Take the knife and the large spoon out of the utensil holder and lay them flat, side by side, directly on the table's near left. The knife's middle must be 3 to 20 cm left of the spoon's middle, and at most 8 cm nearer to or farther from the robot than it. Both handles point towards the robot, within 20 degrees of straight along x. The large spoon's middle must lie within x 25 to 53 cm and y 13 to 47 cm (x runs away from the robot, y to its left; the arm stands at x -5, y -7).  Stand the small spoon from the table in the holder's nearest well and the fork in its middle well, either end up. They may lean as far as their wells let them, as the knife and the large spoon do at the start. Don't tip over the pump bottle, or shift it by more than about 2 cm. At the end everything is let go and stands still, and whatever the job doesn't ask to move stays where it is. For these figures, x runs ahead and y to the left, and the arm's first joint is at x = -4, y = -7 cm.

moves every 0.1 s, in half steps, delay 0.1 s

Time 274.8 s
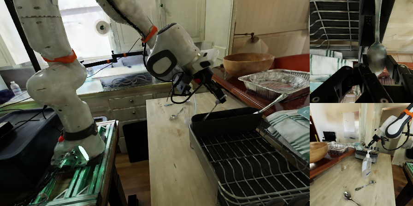C526 R560573390559581504492501600032e438454384

R498554499
R500550507
R502542513
R502534513
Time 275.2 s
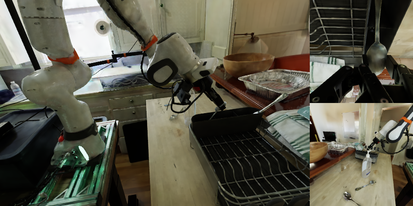C526 R559579388559581504492501600032e443456381

R503530511
R501530510
R501530510
R501530510
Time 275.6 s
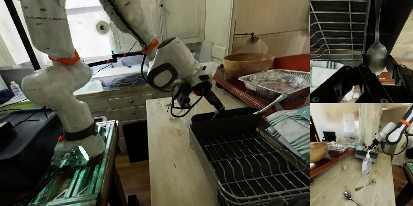C526 R559582389559581504493500600032e445457380

R501524510
R501518510
R502514508
R504510509
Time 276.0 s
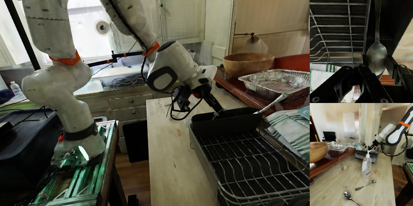C526 R559584389559580504493500600032e448458380

R502510508
R501508505
hold
hold
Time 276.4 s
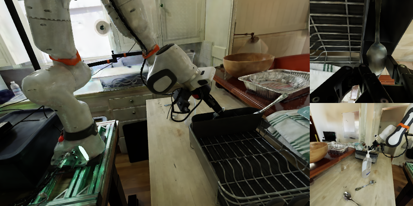C526 R559585390561579505491501600032e449459380

hold
hold
R501500498502500501519
R500500500500500500519
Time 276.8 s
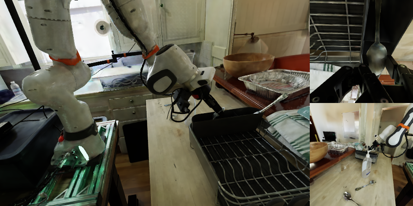C526 R559585390561579505491500600032e449459380

R500500500499500502519
R501500498499500502512
hold
hold
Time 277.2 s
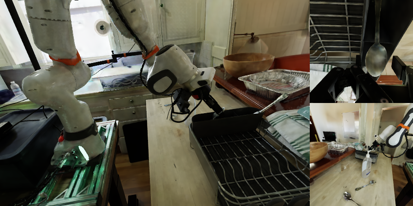C526 R559586390561579505491500600050e449459380

hold
hold
hold
hold
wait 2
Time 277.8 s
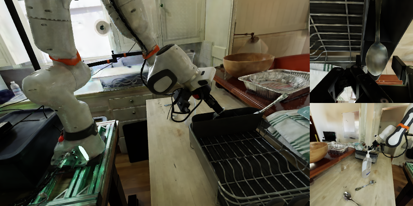C526 R560585390561579505492500600050e449459380

hold
R488478497
R479460497
R502432497501504503485
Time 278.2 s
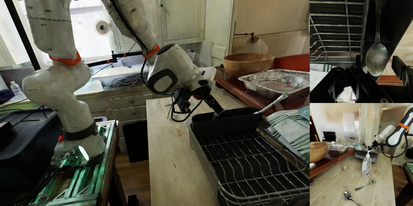C526 R560585390560580505491500600050e448458381

R524412495500506507485
R546420497502508508488
R546438501501508505500
R558460504501508505500
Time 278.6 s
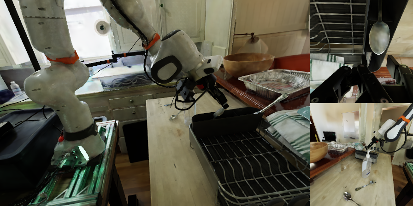C526 R565574389558582503493501600035e442456383

R568478503502510508500
R557492499500508507500
R572496496500508507500
R585502494499508509500
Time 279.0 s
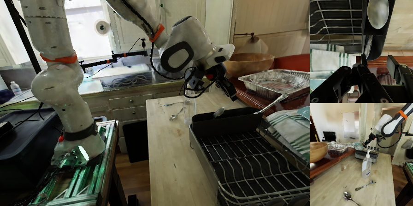C526 R572569390555584503496499600035e443456385

R598502495498510511500
R582504495498508508500
R589508495496508507500
R587512494498510508500
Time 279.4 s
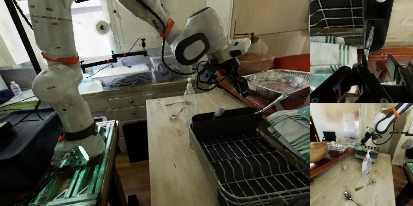C526 R583567390551586502499499600035e449459386

R591512491498510508500
R585512490496510507500
R576518489496508507500
R564522489497508505500
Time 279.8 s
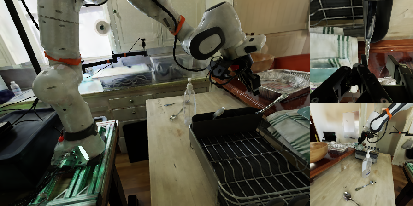C526 R593566390548588500502499600035e456463388

R555524489497508505500
R547524488495508504500
R540522487496506502500
R536520486496506502500
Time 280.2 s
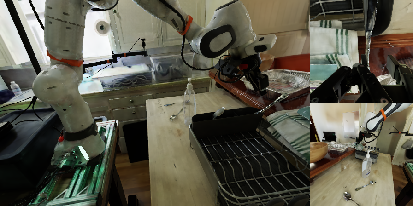C526 R599567391546589500503499600035e461467389

R531520486496506502500
R530518485498508503500
R528518484498508503500
R524518484496506502500
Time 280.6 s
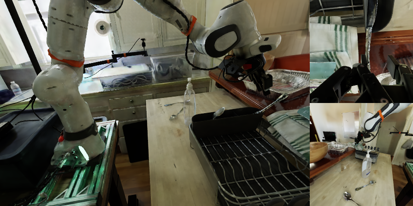C526 R602567391545589499504499600035e464469389

R516518484497506501500
R512518484497506501500
R509518485497506501500
R507516483
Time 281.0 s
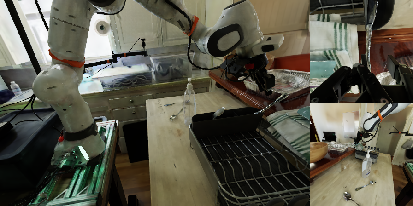C526 R604568391545589499504499600035e465470389

R507516483
R506514485
R504510489
R504504493
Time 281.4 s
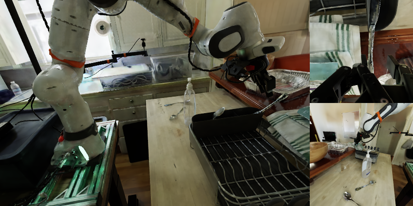C526 R604570389544590497506500600035e466471389

hold
hold
R498498503
R498498503
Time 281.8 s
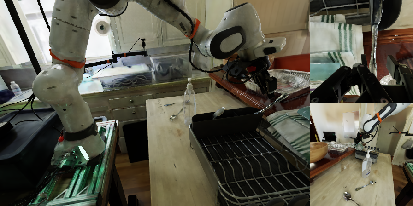C526 R605570388544589496507501600035e467471389

R498500503
R498500503
R498500503
R498500503
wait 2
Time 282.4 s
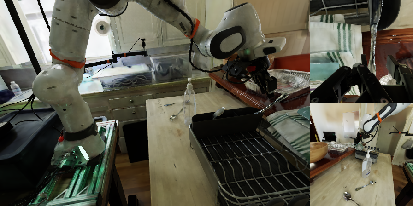C526 R605570389544590497507501600035e467472389

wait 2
R503514499
R509530501
R513544501
R521552501501502498500
R525548501
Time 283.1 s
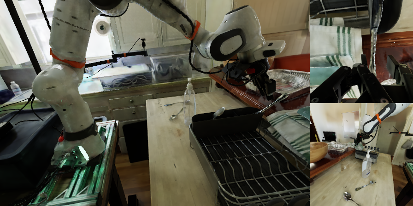C526 R604574389543590497507501600035e468473389

R530542501
R527528502
R527522502
R527518502
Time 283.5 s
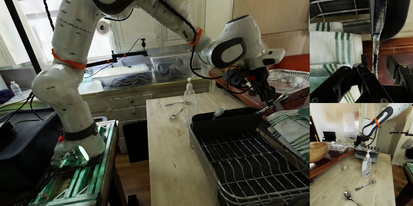C526 R606579389543590496507501600035e471476389

R527518502
R525518501
R525520501
R522516502
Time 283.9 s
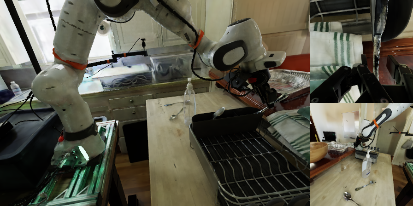C526 R607582389543590496507501600035e473477389

R520510502
R519506504
R516502505
R514502504
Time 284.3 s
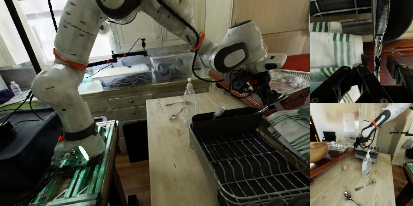C526 R608583389543590496507501600035e474479389

R514502504
R512504503
R508504502
R506502501
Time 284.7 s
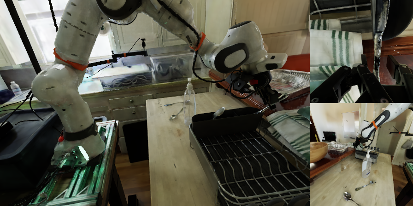C526 R610583389545589496507500600035e474479390

hold
hold
hold
hold
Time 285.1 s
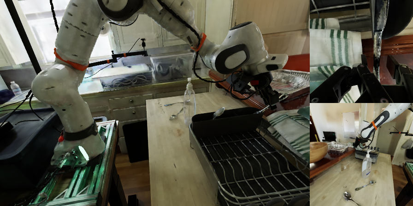C526 R610583389545589497508500600035e475480390

hold
R496500500
R496500500
R496500500
hold
R496500500
R496500500
R496500500
hold
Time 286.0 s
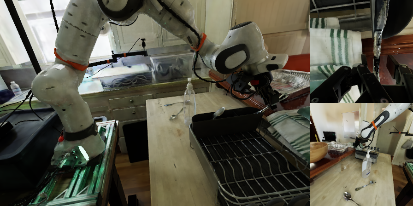C526 R610583389545589497508500600035e475480390

R496500500
R496500500
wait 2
R497498501499500502465
R497498501499500502465
R497498501500500500468
R497498501500500500478
